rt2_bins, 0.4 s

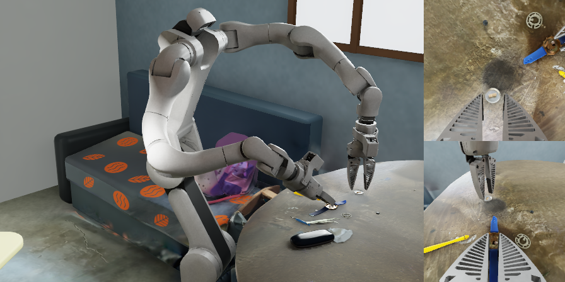R 504 -58 27, 42 66 -62, 84 -54 -1, 18. L 577 108 29, -2 0 -100, -90 -43 1, 43. Camera 785 -1754 819, -36 87 -33, 92 39 0

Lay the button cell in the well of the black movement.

0 128 128 124 128 128 128 228 129 128 128 128 128 128 160
